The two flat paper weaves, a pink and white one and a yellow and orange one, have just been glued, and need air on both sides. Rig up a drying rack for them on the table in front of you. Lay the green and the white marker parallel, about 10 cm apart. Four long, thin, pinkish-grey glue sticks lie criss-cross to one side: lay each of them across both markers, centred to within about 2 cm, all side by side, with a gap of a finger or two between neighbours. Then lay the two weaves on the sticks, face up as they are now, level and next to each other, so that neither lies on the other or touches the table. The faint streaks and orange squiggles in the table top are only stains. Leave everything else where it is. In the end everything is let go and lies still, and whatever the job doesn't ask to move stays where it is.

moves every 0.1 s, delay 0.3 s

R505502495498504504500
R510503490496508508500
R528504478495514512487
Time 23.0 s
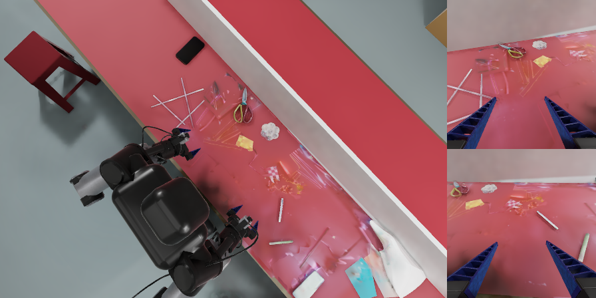C582 R534846224557560556571499429104e451781142 L466844315571558540548502412103e364781253

R541508466493518517487
R550509460492518516472e563531502
R552511459491517515478e570523501
R551514456491517516469
R550515458492518516478
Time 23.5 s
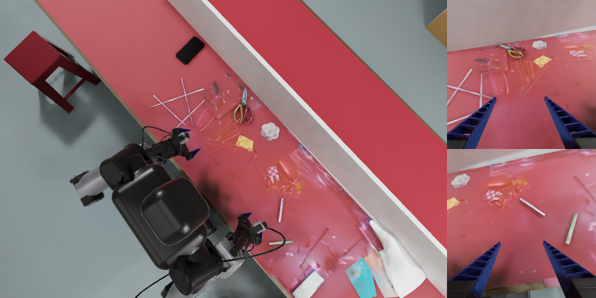C582 R547851210549580535549507413081e465791147 L466844315571558540548502412103e364781253

R548519458491518516477
R545521462492517516486
R531520473494514512493
R518520483496510509500
R507513493498504505500
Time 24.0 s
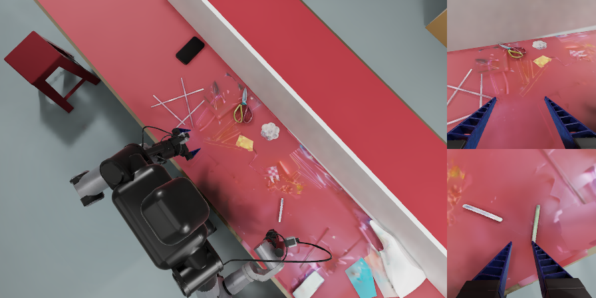C582 R571861188528596508518503402038e497797150 L466844315571558540548502412103e364781253

R502503498
hold
hold
R500508500
R500516499
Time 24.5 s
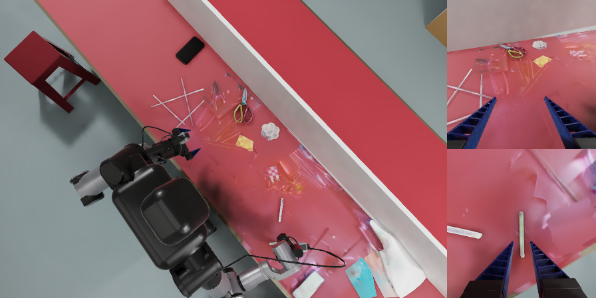C582 R576866184521598502509500400037e507796155 L466844315571558540548502412103e364781253

R499517499
R499514500
R500511501
R499508501
R500504501500501500464
R500502501500501500464
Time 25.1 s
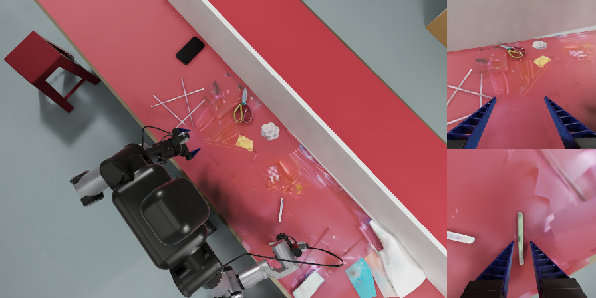C582 R576873183521598502510500400037e507797156 L466844315571558540548502412103e364781253

R500500501500500500479
R500500501500500500491
R500500501500500500491
R500500501500500500491
R500493500
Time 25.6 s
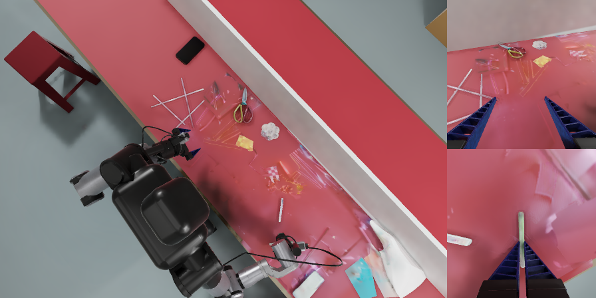C582 R576874184521598502509500400010e507797156 L466844315571558540548502412103e364781253

R500486500
R501478499
R500475499
R501484499
R501495498
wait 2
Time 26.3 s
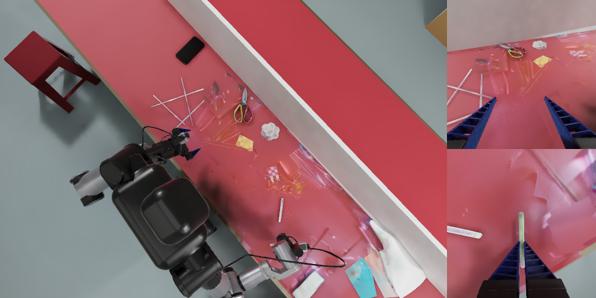C582 R576865184521598502509500400010e508796155 L466844315571558540548502412103e364781253

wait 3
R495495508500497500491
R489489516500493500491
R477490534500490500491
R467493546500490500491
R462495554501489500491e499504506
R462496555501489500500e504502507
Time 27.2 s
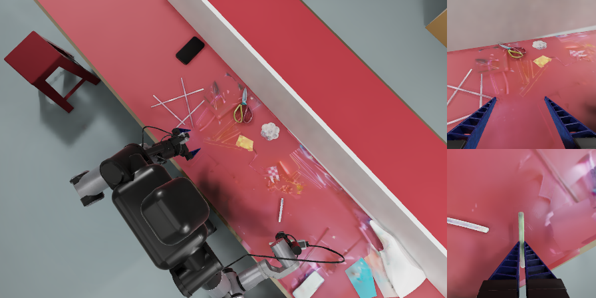C582 R572862188521598503515499401010e507796155 L466844315571558540548502412103e364781253

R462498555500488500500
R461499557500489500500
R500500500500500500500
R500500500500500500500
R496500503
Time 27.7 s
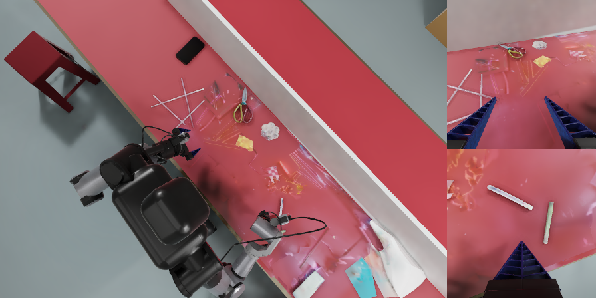C582 R551860218520598506534499406000e506800160 L466844315571558540548502412103e364781253

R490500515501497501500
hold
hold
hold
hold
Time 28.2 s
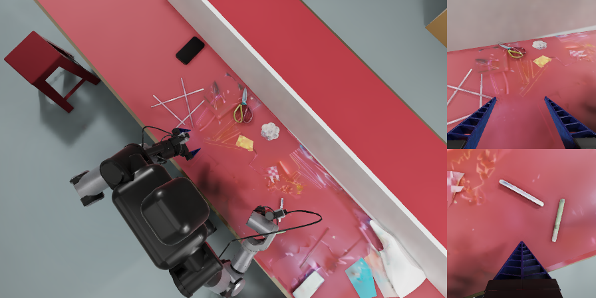C582 R551860217519598506534499406000e507800162 L466844315571558540548502412103e364781253

R506498494500502501514
R511496486500503502506
R521498472499505503516
R527503463499506504513e518480478
R530508459499507504525e519478476
R529512457498506504517
R519515471499505503508
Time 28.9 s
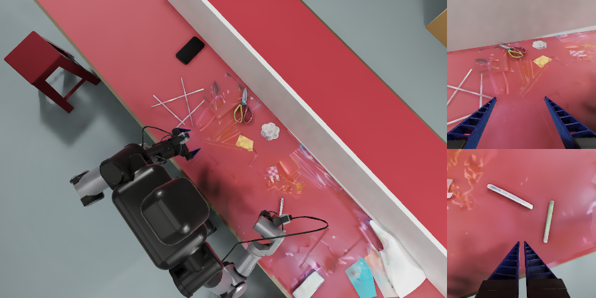C582 R558860208515599505529501404019e510798160 L466844315571558540548502412103e364781253

R512516482499504502500
R504510494e504496498
R501503499e504496497
hold
hold
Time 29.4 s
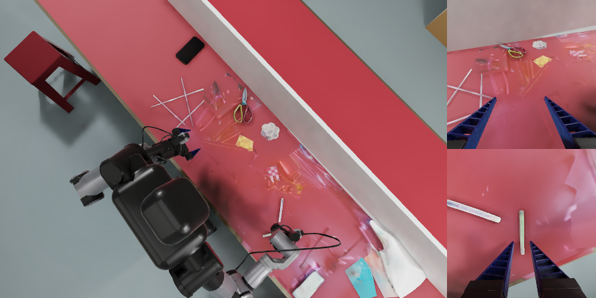C582 R567866195511599502521500402036e515792154 L466844315571558540548502412103e364781253

hold
R500508500
R500516500
R499517500
R499514500
R500510501
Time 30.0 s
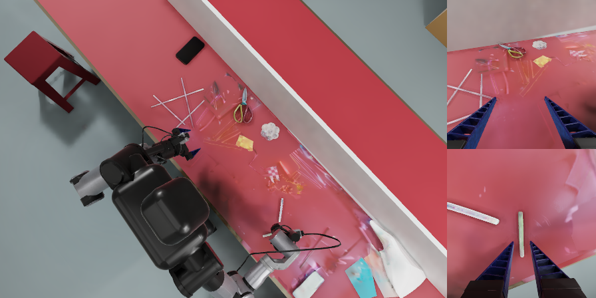C582 R567869195511599502521500402036e515792154 L466844315571558540548502412103e364781253

R500508501
R500504501501500500465
R499501501500500500465
R499500500500500500480
R499500501500500500491
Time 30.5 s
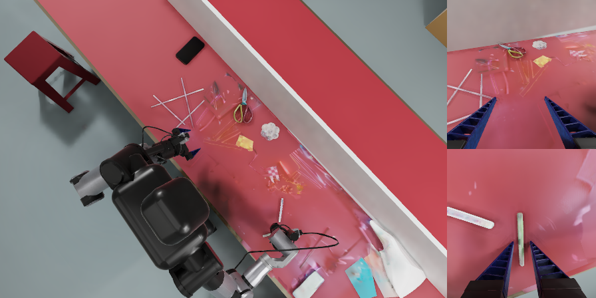C582 R568874195511599502521500402021e514793155 L466844315571558540548502412103e364781253

R499500501500500500491
R499500501500500500491
R500493500
R500486500
R502478499
R501475499
R501485500
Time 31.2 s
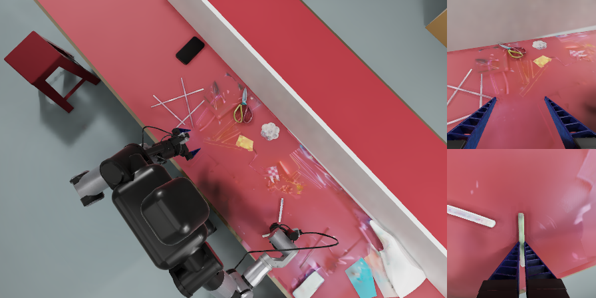C582 R567872195511599502521500402010e515792155 L466844315571558540548502412103e364781253

R501496500e503495496
Re503496496
hold
hold
hold
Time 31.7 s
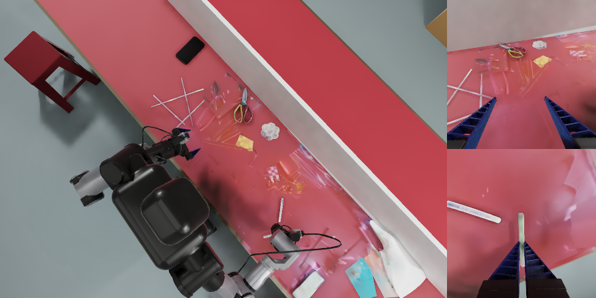C582 R567865195511599502521500402010e516790153 L466844315571558540548502412103e364781253

hold
R494494507500497500491
R489488515500494500491
R478489533501492500491
R470490547501491500491
R463494556501489500491e511505520
R463496557501490499491e514504524
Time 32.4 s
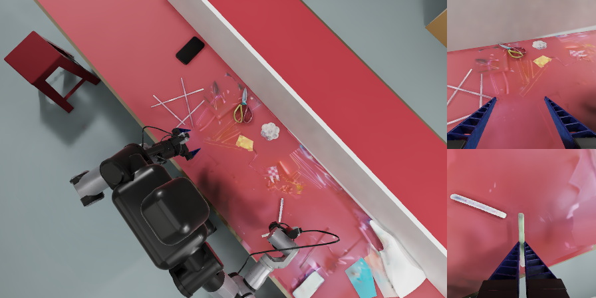C582 R564863199510599502526499403010e517790154 L466844315571558540548502412103e364781253

R462498555500490500491
R461500557500490500491
R462501557501490500491
R461503556501491500491e509505543
R463506554500492500491e509501545
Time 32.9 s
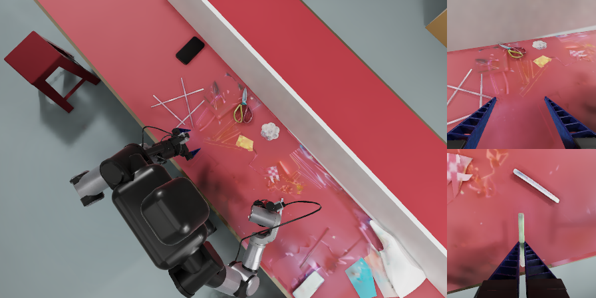C582 R545861226510599504541499409010e520795167 L466844315571558540548502412103e364781253

R463507554500490500491
R464510553500491500491
R465514550500492499491
R474516537500495499491e497496537
R482516525499497500491e502493526
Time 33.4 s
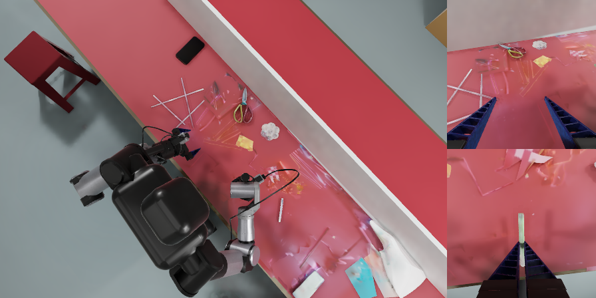C582 R525864255509599506554500416010e521799189 L466844315571558540548502412103e364781253

R494514512
R496513506
R500510501
R499507501e509494502
R499503500500500500516e509494501
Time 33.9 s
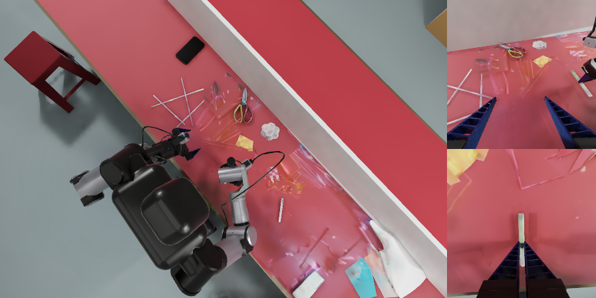C582 R515872270509599506560500420010e518798205 L466844315571558540548502412103e364781253

R504500500500499499516
R501500501500499500512
hold
hold
hold
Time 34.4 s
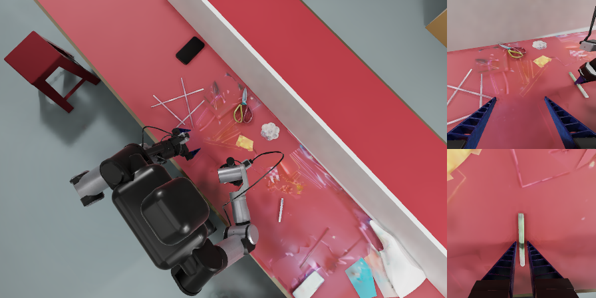C582 R514874270509599506560500420025e520797205 L466844315571558540548502412103e364781253

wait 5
R502487498
R504474497
R525471485500492500500
R543473471499484501500
R557481462498484500500e540471464
R557486463499484500500e535469464
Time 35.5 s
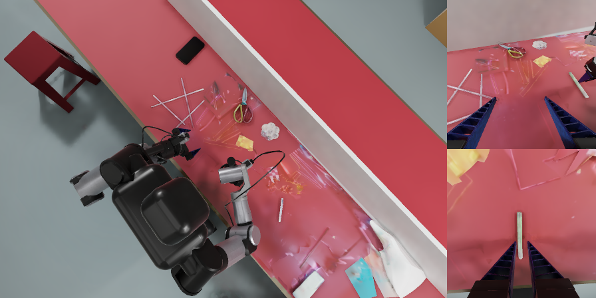C582 R517866267507600506566500425025e525793201 L466844315571558540548502412103e364781253

R559492460498483500507
R557496461498483501507
R559499459498484500506
R559501458498485500500
R557507458497484501500
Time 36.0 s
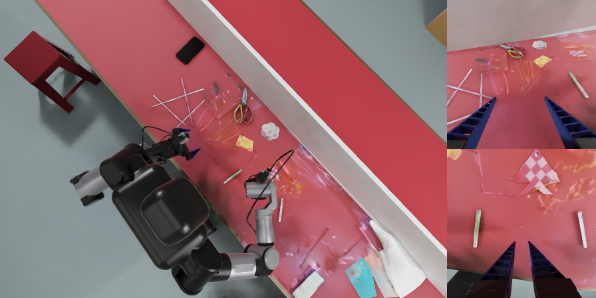C582 R546860247503600504587500451032e539781185 L466844315571558540548502412103e364781253

R555510459497484501500
R541513470498488501500
R527515480498491500500
R511510491499496500500
R503503497
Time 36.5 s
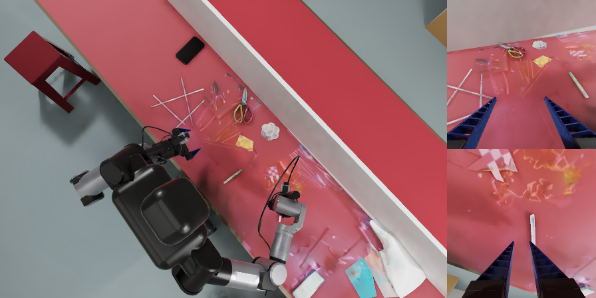C582 R572863229500600502598500479034e543773177 L466844315571558540548502412103e364781253

R501500500
hold
hold
hold
hold
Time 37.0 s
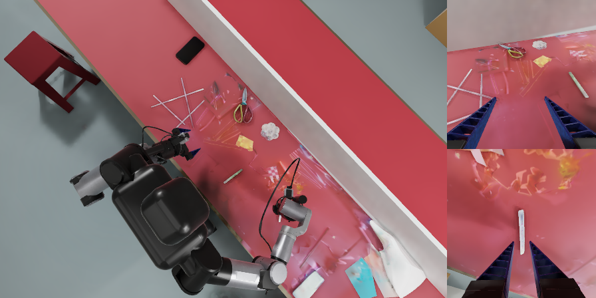C582 R577867225500600500599500484034e543773178 L466844315571558540548502412103e364781253

R500508500
R500516499
R500517497
R500515496
R500511497
R499509497
R499505497499500500466
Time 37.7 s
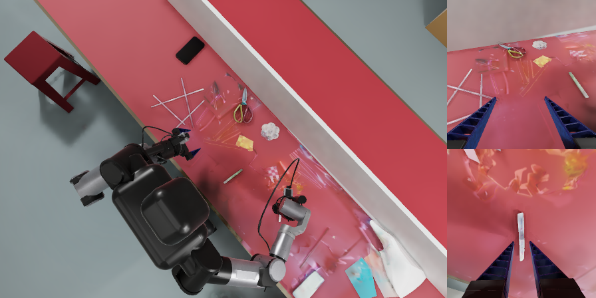C582 R577872226500600501599500484034e543775180 L466844315571558540548502412103e364781253

R499503498499500501466
R499502498499500501481
R499501498499501500490
R499501498500500500490
R499501498500500500490
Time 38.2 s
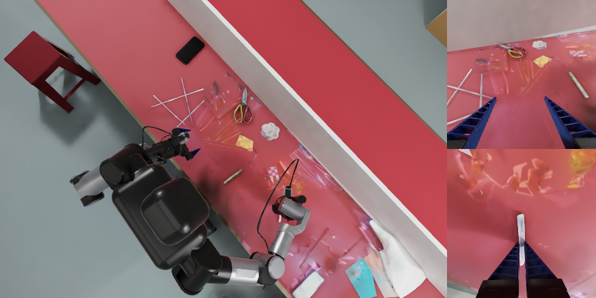C582 R577874225500600501599500484011e542777181 L466844315571558540548502412103e364781253

R500494498
R500487498
R501478500
R501474502
R502483503
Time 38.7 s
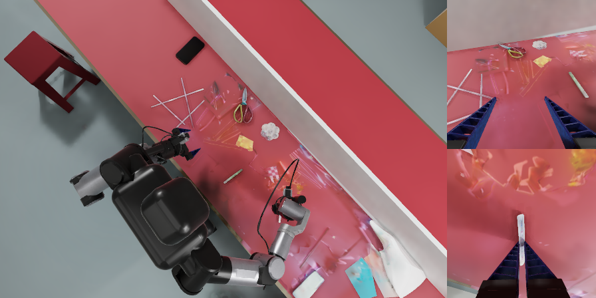C582 R577872225500600500599500484011e542776180 L466844315571558540548502412103e364781253

R502493503
R501498501
R501498501
R501498501
R501498501
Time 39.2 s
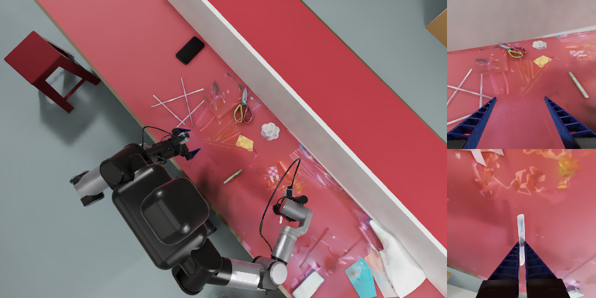C582 R577865225500600500599500484011e544773178 L466844315571558540548502412103e364781253

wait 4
R493495506500504501490
R486490512501508502490
R471489526502511502490
R459492535502513502490
R451495542502512503490
R451496541502512503490
R450499542502511502490
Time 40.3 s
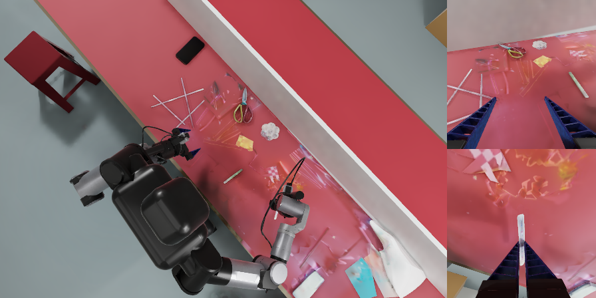C582 R566861234497600502594503466011e543774181 L466844315571558540548502412103e364781253

R450501541502511502490
R449502541502511503490
R450502540501511503490
R450504541501510502490
R451505541502510502490
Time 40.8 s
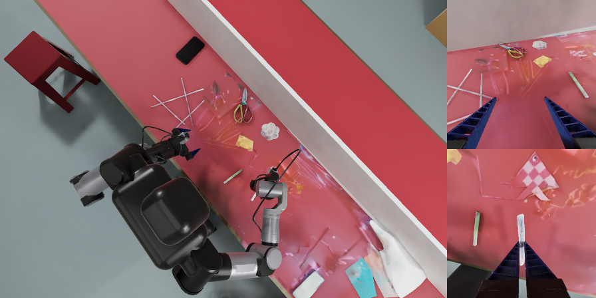C582 R543861253494600506584508446011e539781191 L466844315571558540548502412103e364781253

R451508539501511503490
R451509539501511502490
R453512538501510502490
R455515535501510502490
R468516525501507501490
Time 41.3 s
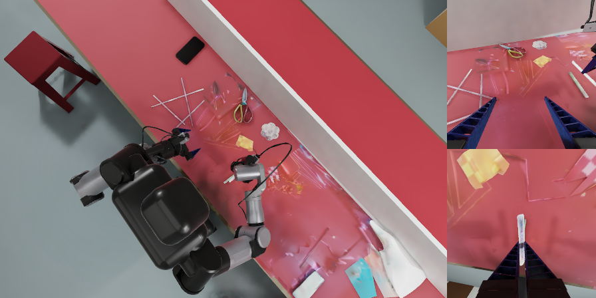C582 R515864277492599510568513428011e528789208 L466844315571558540548502412103e364781253

R477516517500503501490
R490516508
R495513503e501496506
R500510499e506494503
R502507499
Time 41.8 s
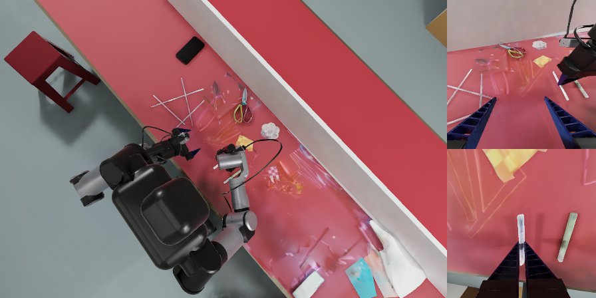C582 R499871290490599513559516421011e518792220 L466844315571558540548502412103e364781253

R501505499500500500516
R500502500500499500516
R499501499500499500512
hold
hold
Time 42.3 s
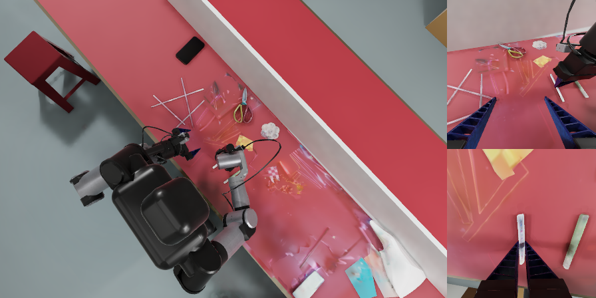C582 R499874290491599513559516421025e518790221 L466844315571558540548502412103e365781253

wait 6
R501488499 L499501503497496501500
R502476497 L498502506493491503500
R516469483500500499500 L496502520488484505500
R528467466499500499500 L494504531485479506500e525534517
R536474454498500498500 L493504541484477506481e527540539
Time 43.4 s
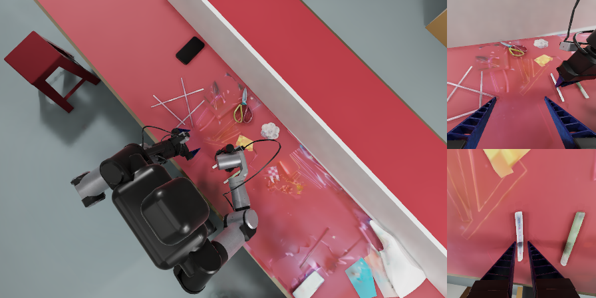C582 R500870288491599512560515421026e521790217 L465845315566563541554499416103e368785254

R536480452498500498500 L491506545484477507481
R538485449498500498500 L490508550483476507470
R539486449498500498500e524482453 L491510550482476507479e535524571
R539488448497500498500e521479454 L490511552483476507470e530511577
R540490449497500498500 L488512552483476508479
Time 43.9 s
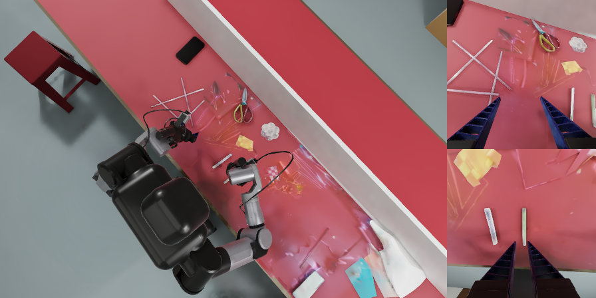C582 R518858265494600508560510421026e534785199 L460850334538584539585485449076e384800269

R538492450497500498500 L488514550482476508472
R538493451498500497500 L489515549482476508481e535487563
R528495463498500498500 L489518543482476508485e531479559
R520496473497501498500 L488519539482477508494
R509498489 L493518524486483505500
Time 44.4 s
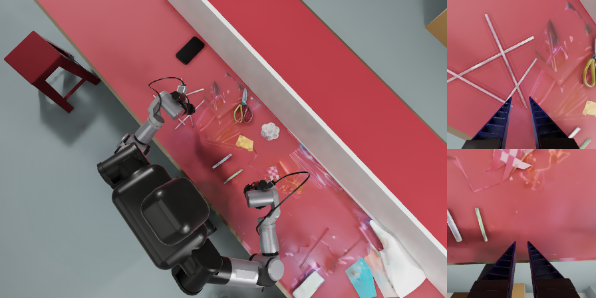C582 R539853237499600502561503420026e542776178 L454858360512598519599489497029e403803301

R502499497 L497515513491489503500
L498509504496495502500
L499501502
hold
hold
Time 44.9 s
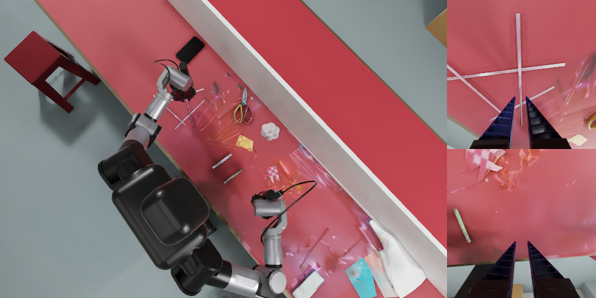C582 R544852230501600500560499420026e542772170 L450865372500600500597500524024e416795319

L500508500
L500517500500499500500
L501518498
L501515498
L501511499
L500508499
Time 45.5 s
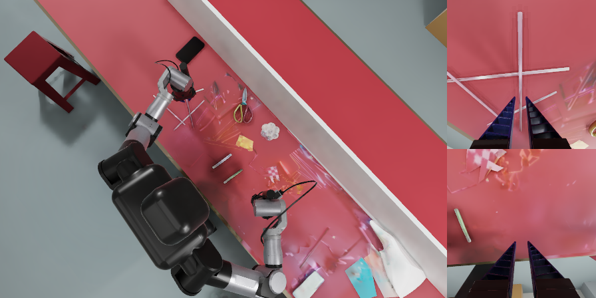C582 R544852230500600500560499420026e542772170 L450870372500600500597500525024e416795319

L501504500500500500476e498497503
L501501499500500500476e497497503
L498500501500500501490
L499500500500500500495
L500500500500500500495
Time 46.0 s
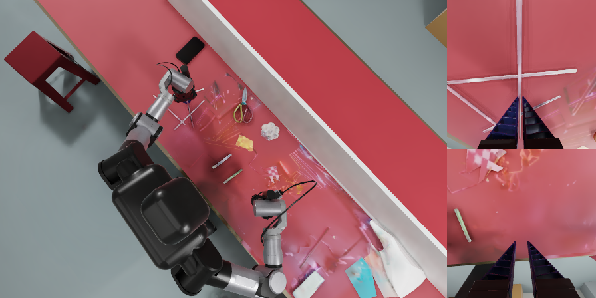C582 R544852230500600500560500420026e542772170 L450874371500600500597500525008e417795319

L500500500500500500495
L500493500
L500486500
L500478502
L500475501
L500484502
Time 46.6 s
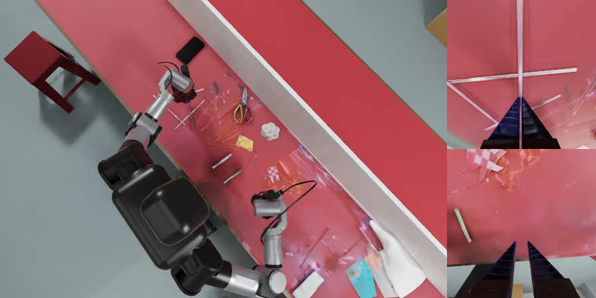C582 R544852230500600500560500420026e542772170 L450871371500600500597500525005e416795320

L500496501e495497503
hold
L498500500
hold
hold
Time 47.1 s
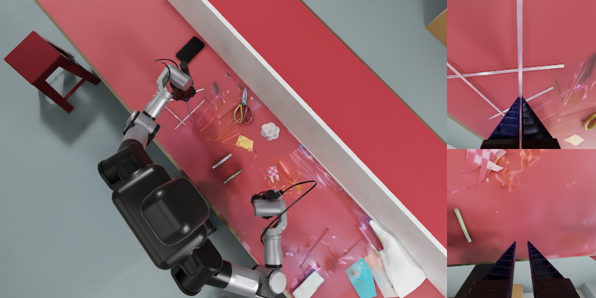C582 R544852230500600500560500420026e542772170 L450865372500600500597500525005e414794321

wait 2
L506495492500498500495
L512489484500496500495
L526489468500495500495
L535491456500493500495
L542494449500494499495e506511484
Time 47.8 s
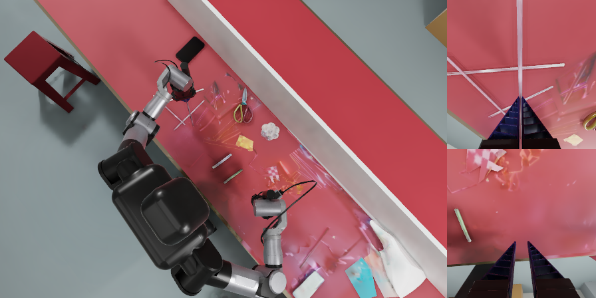C582 R544852230500600500560500420026e542772170 L452862368500600500596500528006e414795319

L542496449500495499495e502505493
L539498448500496500495
L540499447500495500495
L543500446500496500495
L542500447500496500495
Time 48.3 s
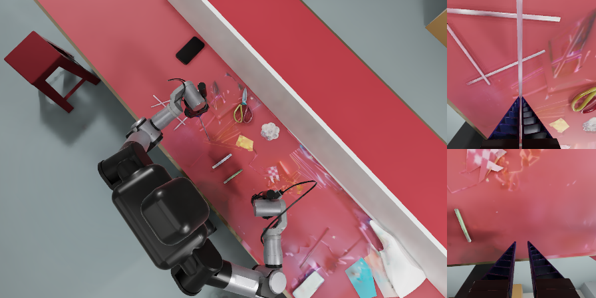C582 R544852230500600500560500420026e542772170 L472860343500600500591501542006e419800313

L542502447500496500495
L542503447501496499495
L541505446500496499495
L541506446499495500495e533497486
L540510448500495500495e534493489
